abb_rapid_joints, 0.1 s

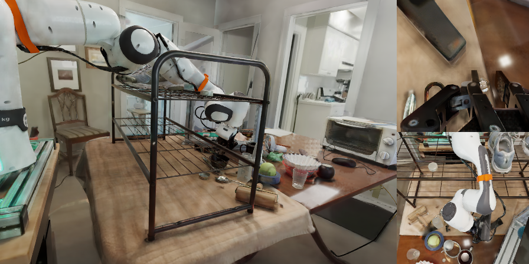R joints 14 80 -14 -49 55 129 79, 779 190 16, 10 48 -87, 98 -21 0, 28. Camera 201 -661 358, 45 86 -23, 89 -45 7
MoveAbsJ [14.4,80.4,-14.3,-48.8,55.2,128.6,78.7], vmax, fine, tool0;
g_MoveTo 27.7;

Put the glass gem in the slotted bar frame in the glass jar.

MoveAbsJ [14.7,79.6,-13.9,-50.9,55.6,129.6,77.6], vmax, fine, tool0;
g_MoveTo 0.0;
